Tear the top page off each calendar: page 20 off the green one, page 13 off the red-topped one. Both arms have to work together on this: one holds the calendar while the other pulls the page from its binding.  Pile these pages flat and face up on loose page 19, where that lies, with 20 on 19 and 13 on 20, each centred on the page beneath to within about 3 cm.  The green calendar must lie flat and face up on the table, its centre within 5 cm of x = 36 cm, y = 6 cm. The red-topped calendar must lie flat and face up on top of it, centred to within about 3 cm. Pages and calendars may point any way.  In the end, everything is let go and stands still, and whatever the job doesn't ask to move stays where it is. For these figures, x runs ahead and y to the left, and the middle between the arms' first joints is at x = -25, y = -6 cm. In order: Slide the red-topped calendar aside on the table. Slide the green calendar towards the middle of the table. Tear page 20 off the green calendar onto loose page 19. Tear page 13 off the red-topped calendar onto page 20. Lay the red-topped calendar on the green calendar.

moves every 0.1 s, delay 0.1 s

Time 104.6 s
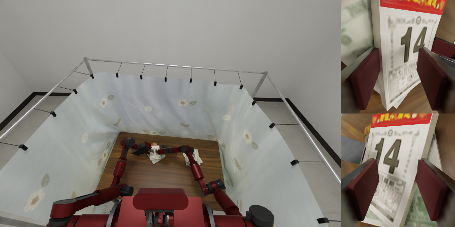C546 R480798415430566527570555546037e569758326 L464797414562577516577436509036e419759326

R505500501 L495500499
R504494501 L496494499
R504488501 L497488499
R504486501 L497486500
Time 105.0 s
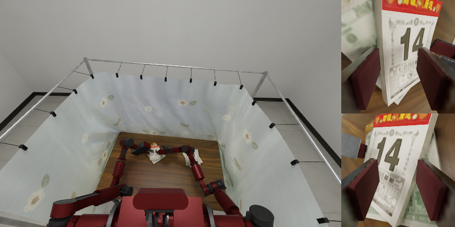C546 R481796414430566526569556546037e570758326 L463796413562577517577436509036e419759326

R504487501 L496487500
R503488501 L496488500
R502494501 L498494500
hold
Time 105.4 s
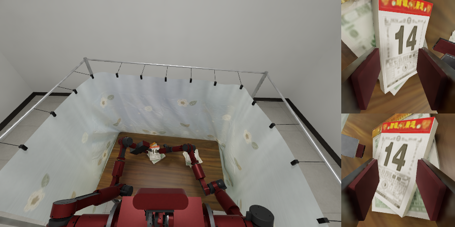C546 R482792414429566526569556546037e570758327 L462792413562577516577436509036e419758326

hold
hold
hold
R502495498500500500540 L498495498500500500540
R505490496500500500540 L496490495500500500540
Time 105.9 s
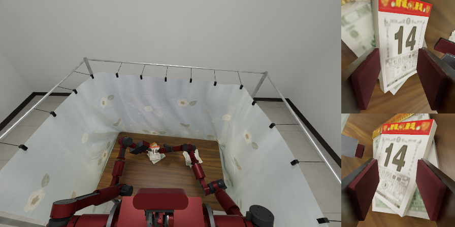C546 R483791414430566526569556546060e571758327 L461791412562577516577436509059e419758326

R506488495500500500521 L495488495500500500520
R506489495 L494489495
R505489495 L495488495
R505488495 L495488494
